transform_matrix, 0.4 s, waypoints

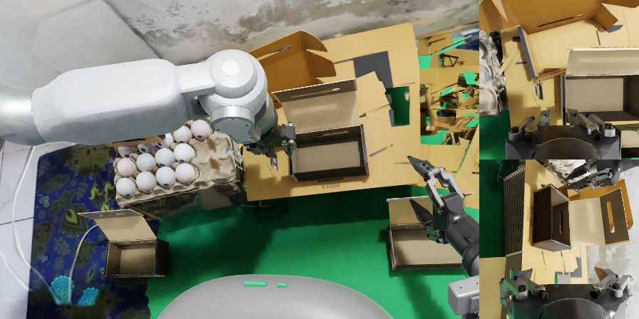R 379 -245 280, 73 47 -49, 53 6 85, 97. L 439 -12 253, 4 0 -100, 11 -99 0, 26. Camera 161 -203 1006, 32 33 -89, 10 -94 -32
right matrix: -0.430 0.531 0.730 0.379 0.879 0.060 0.474 -0.245 0.207 0.845 -0.492 0.280; gripper: 0.097
left matrix: 0.993 0.113 0.036 0.439 0.113 -0.994 0.001 -0.012 0.036 0.003 -0.999 0.253; gripper: 0.026

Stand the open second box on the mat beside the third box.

right matrix: -0.432 0.521 0.736 0.370 0.879 0.059 0.473 -0.255 0.203 0.852 -0.483 0.270
left matrix: 0.992 0.123 0.037 0.441 0.123 -0.992 0.010 -0.019 0.038 -0.005 -0.999 0.249
